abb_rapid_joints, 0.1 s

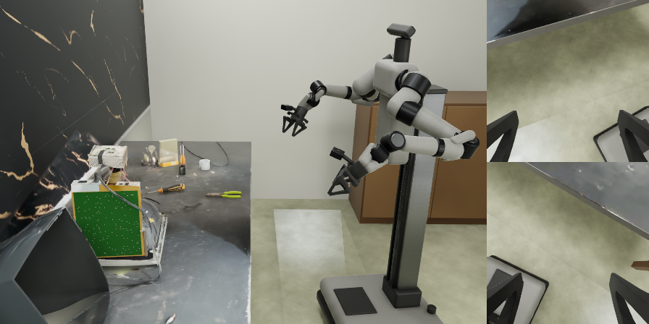R joints 41 63 53 -145 55 63 -23, 404 -317 204, 53 25 -81, 42 -91 0, 75. L joints 50 54 61 -140 41 46 -43, 389 361 203, 64 -33 -70, -46 -89 1, 89. Torso joints 705. Base. Camera 872 1807 842, -11 -93 -34, -99 12 0
T_ROB_R: MoveAbsJ [40.8,63.2,52.6,-144.9,55.1,63.2,-22.8], vmax, fine, tool0;
T_ROB_R: g_MoveTo 75.3;
T_ROB_L: MoveAbsJ [49.9,53.7,61.4,-140.0,41.1,46.3,-43.5], vmax, fine, tool0;
T_ROB_L: g_MoveTo 88.8;
Set_torso [705.4];
Set_base [0.0,0.0,0.0];

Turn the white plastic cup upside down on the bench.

T_ROB_R: g_MoveTo 75.2;
Set_base [10.2,0.0,-0.2];
